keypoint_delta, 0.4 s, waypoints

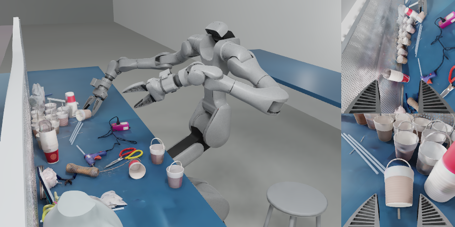R -520 774 2155, -47 74 -47, -75 -6 66, 82. L -177 492 1541, -85 42 31, 51 82 26, 84. Base. Camera 818, 0 34 94, 100 0 0

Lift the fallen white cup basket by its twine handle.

R495505496488499510512501488 L500500500503503502498496498 B499500500
